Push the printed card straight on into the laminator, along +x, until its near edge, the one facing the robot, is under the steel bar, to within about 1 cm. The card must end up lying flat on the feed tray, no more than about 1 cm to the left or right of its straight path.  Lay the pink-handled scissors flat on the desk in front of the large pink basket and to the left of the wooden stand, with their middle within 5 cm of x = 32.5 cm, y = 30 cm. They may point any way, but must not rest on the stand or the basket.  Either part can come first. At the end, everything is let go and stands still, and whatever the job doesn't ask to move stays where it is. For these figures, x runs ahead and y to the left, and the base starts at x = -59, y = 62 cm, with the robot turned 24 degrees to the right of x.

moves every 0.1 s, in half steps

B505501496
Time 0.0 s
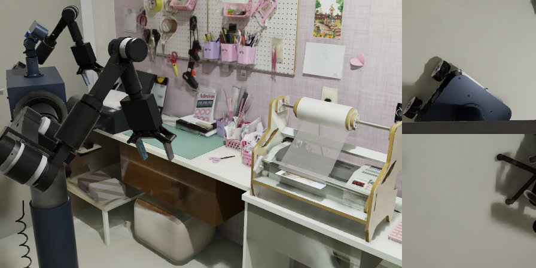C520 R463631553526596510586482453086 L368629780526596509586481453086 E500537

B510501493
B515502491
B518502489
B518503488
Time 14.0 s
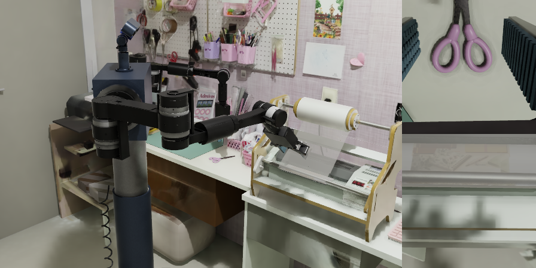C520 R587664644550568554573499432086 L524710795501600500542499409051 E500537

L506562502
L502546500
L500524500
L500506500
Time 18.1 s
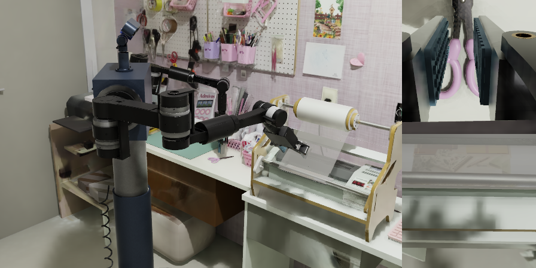C520 R587664645550568554574499432086 L523722794500600499541500409025 E500537

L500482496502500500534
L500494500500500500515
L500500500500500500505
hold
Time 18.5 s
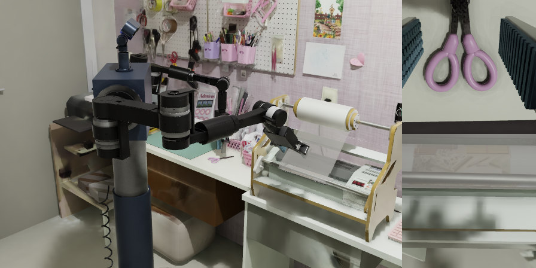C520 R587664645550568554574499432086 L523721794500600500542500409047 E500537

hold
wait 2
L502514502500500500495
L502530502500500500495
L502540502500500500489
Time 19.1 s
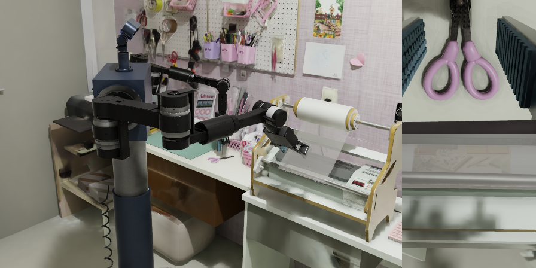C520 R587664645550568554574499432086 L524724794500600500542500409041 E500537

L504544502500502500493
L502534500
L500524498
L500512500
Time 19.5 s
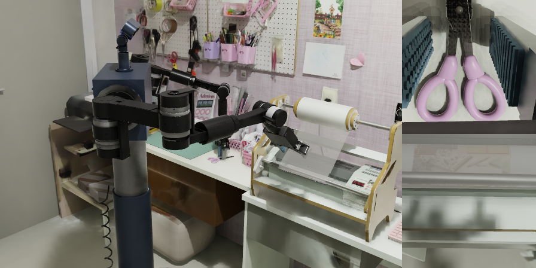C520 R587664645550568554574499432086 L524731794500600500541500409035 E500537

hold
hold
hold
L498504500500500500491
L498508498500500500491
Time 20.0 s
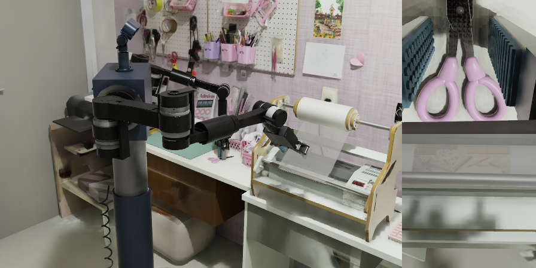C520 R587664645550568554574499432086 L524731794500600500541500409029 E500537

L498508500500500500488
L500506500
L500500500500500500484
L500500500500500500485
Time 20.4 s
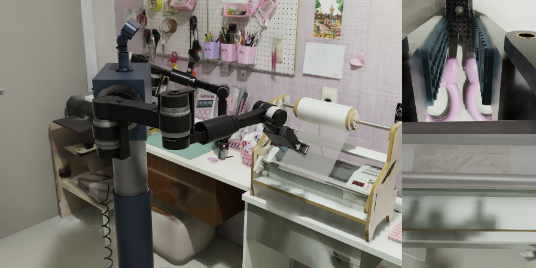C520 R587664645550568554574499432086 L524732795500600500541500409016 E500537

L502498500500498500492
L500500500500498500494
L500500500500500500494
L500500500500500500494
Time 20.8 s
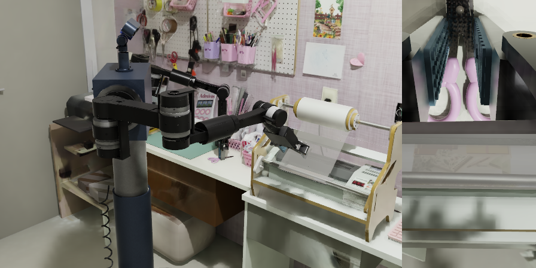C520 R587664645550568554574499432086 L524732795500600500542500409015 E500537

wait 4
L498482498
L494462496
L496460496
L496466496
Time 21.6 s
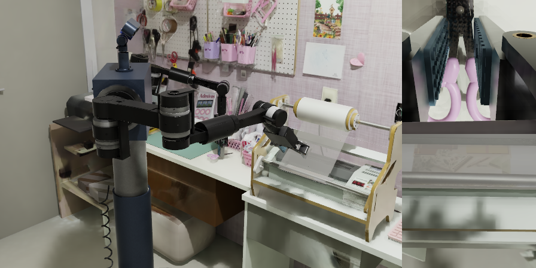C520 R587664645550568554574499432086 L523726793500600500541500409015 E500537

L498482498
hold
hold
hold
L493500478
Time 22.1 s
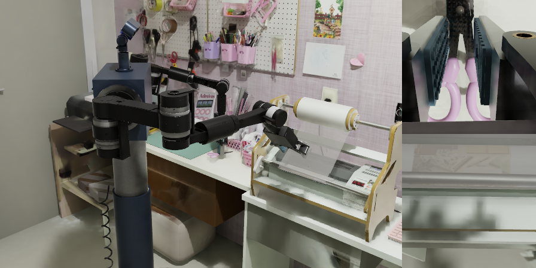C520 R587664645550568554574499432086 L522724792500600500542500409015 E500537

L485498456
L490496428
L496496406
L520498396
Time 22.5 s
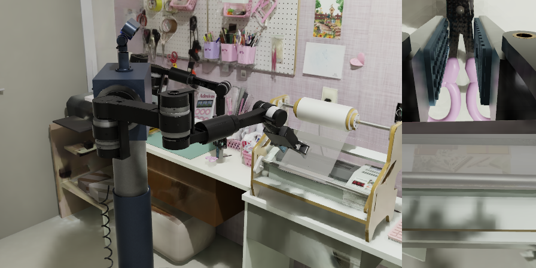C520 R587664645550568554574499432086 L521724776500600500543500410015 E500537

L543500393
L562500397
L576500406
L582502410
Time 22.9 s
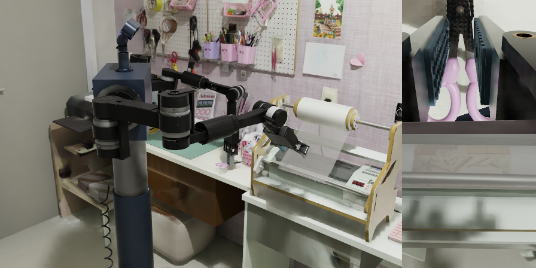C520 R587664645550568554574499432086 L535724756500600500542500409015 E500537

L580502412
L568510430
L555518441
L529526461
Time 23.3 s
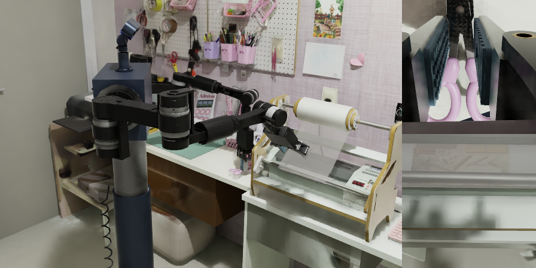C520 R587664644550568554573499432086 L549726742500600500542500409015 E500537

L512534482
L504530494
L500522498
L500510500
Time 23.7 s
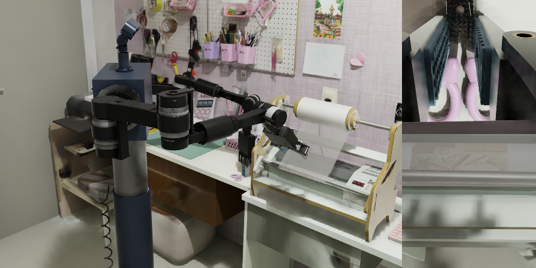C520 R587664644550568553573499432086 L550731740500600500541500409015 E500537

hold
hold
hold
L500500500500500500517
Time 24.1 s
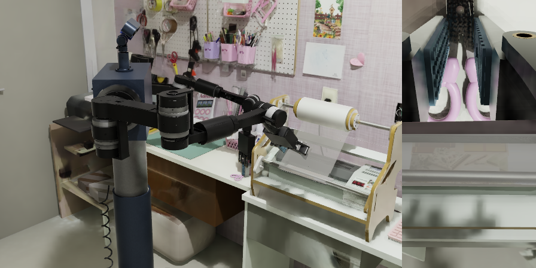C520 R587664644550568553573499432086 L550731741500600500541500409016 E500537

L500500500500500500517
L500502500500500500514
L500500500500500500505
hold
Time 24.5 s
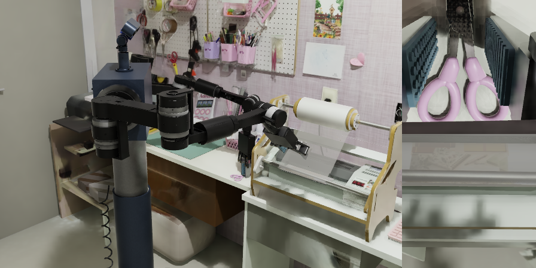C520 R587664644550568553573499432086 L550731740500600500541500409029 E500537

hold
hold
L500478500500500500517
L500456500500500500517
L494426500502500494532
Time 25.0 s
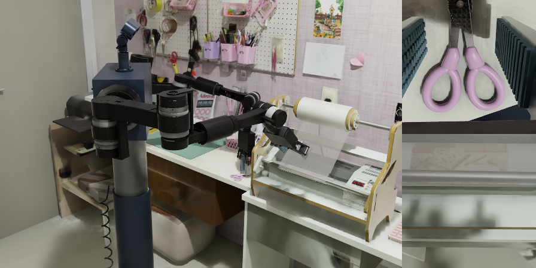C520 R587664644550568553573499432086 L549725740501600500541500409046 E500537

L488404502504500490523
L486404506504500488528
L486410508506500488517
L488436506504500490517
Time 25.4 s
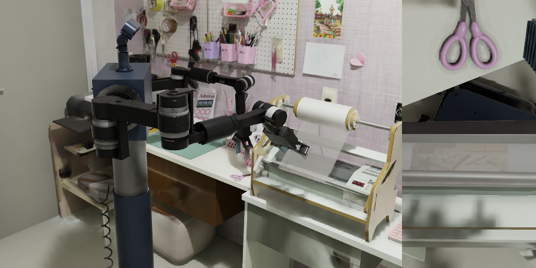C520 R587664644550568554573499432086 L546706741509600503541499409076 E500537

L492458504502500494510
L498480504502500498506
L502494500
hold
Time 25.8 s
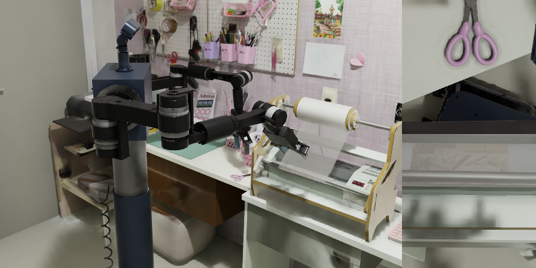C520 R587664644550568554573499432086 L546702741510599504541500409081 E500537

hold
hold
hold
hold
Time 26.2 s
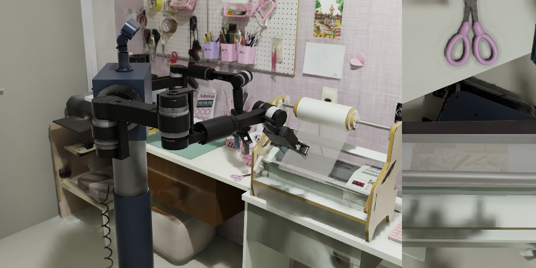C520 R587664644550568554573499432086 L546702741510599504541500409081 E500537

hold
hold
hold
hold
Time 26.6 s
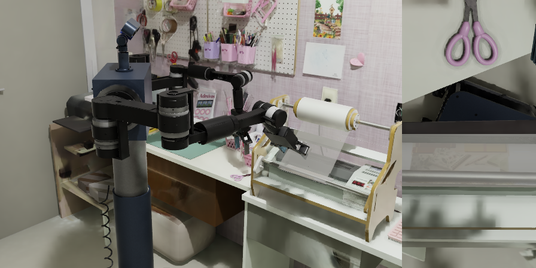C520 R587664644550568554573499432086 L546702741510599504541500409081 E500537

hold
hold
hold
hold
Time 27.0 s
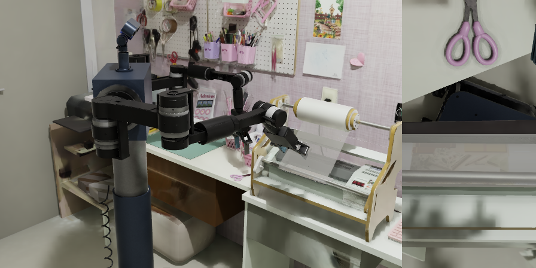C520 R587664644550568554573499432086 L546702741510599504541500409081 E500537

done
